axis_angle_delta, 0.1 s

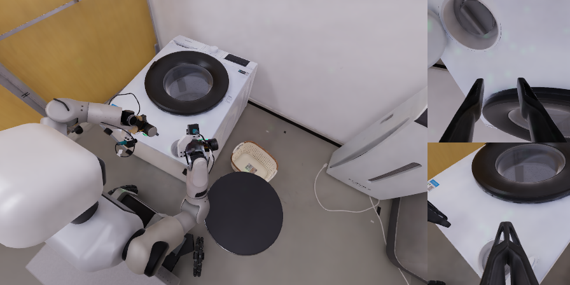R 365 -50 709, 63 72 -30, 72 -68 -13, 0. L 328 117 594, 30 -26 -92, 6 96 -26, 28. Camera 105 -292 1298, 40 21 -89, 51 -86 2

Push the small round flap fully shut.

right position: 0.0 0.0 0.0
left position: -0.1 0.5 0.8; rotation: 0.11 -0.88 0.47 0.4; gripper: 2.7
